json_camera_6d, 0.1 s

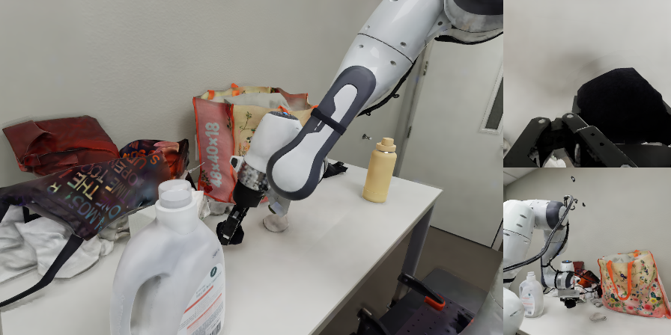R -60 178 696, -38 85 36, -25 29 -93, 69. Camera 450, 6 -94 -32
{"arm": {"position": [-0.060, 0.178, 0.696], "rotation": [0.893, 0.439, -0.103, -0.248, 0.287, -0.925], "gripper": 0.069}}

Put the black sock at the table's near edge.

{"arm": {"position": [-0.017, 0.181, 0.668], "rotation": [0.896, 0.433, -0.097, -0.242, 0.294, -0.925], "gripper": 0.029}}
